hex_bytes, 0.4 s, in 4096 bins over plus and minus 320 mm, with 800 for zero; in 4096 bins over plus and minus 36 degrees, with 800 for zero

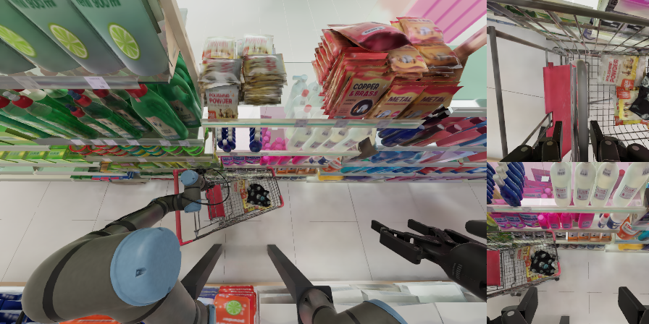R 367 375 -28, -1 89 45, 100 0 2, 88. L -246 935 149, 5 100 1, 97 -6 22, 34. Camera 1011, 0 94 34, 100 0 0

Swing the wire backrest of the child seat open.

8008008008008008000008018728378B58048009C2
